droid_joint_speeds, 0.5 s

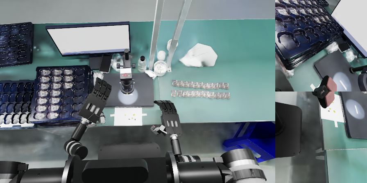R joints 70 -91 -98 -89 15 -11 -1, 322 -197 135, 47 86 -20, 62 -48 -61, 117, tips -37 85 166, 68 209 226, 65 237 201, 67 256 169. L joints 94 104 107 107 149 21 73, 425 165 262, 23 -68 -70, -96 -29 -4, 118, tips -32 -92 165, 54 -217 211, 51 -244 186, 49 -262 153. Camera 60 -48 1466, 34 -2 -94, -4 -100 1

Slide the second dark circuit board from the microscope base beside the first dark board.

[-0.03, 0.00, 0.00, -0.02, 0.00, -0.01, 0.00, 0.00, 0.000, 0.000, 0.000, 0.000, 0.000, 0.000, 0.000, 0.000, 0.000, 0.000, 0.000, 0.000, 0.00, 0.00, 0.00, 0.00, 0.00, 0.00, 0.00, 0.04, 0.000, 0.000, 0.000, 0.000, 0.000, 0.000, 0.000, 0.000, 0.000, 0.000, 0.000, 0.000]
